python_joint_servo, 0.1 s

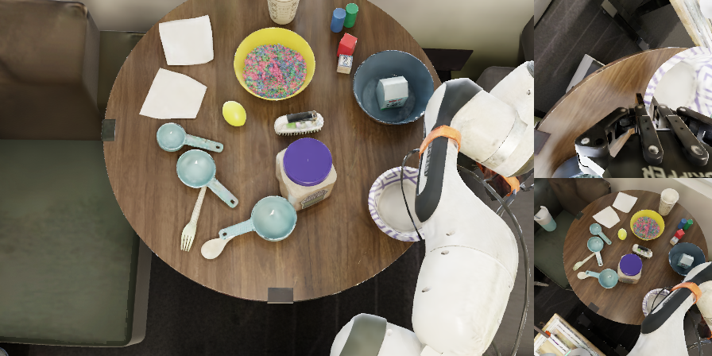R joints -26 13 1 -97 7 91 -65, 501 -194 93, -23 27 -93, -61 71 35, 12. Camera 147 117 1219, 30 1 -95, 4 -100 0
arm.servo_j([-0.458, 0.226, 0.025, -1.700, 0.127, 1.592, -1.138])
arm.gripper.move(0.012)

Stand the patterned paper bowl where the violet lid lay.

arm.servo_j([-0.460, 0.065, 0.016, -1.929, 0.141, 1.692, -1.085])
arm.gripper.move(0.000)
